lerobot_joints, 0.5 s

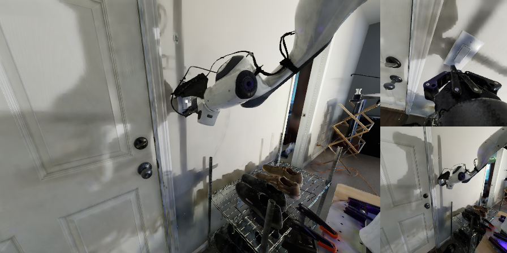R joints 31 -1 -6 -128 -118 146 -71, 638 225 393, 95 -10 -30, 3 -91 41, 0. Camera 142 553 476, 79 -55 -26, -57 -82 -4
{"j1.pos": 31.0, "j2.pos": -0.9, "j3.pos": -5.7, "j4.pos": -127.9, "j5.pos": -118.1, "j6.pos": 145.6, "j7.pos": -71.1, "grip.pos": 0}

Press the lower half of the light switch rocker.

{"j1.pos": 29.5, "j2.pos": -2.1, "j3.pos": -7.5, "j4.pos": -127.7, "j5.pos": -121.8, "j6.pos": 150.3, "j7.pos": -65.3, "grip.pos": 0}
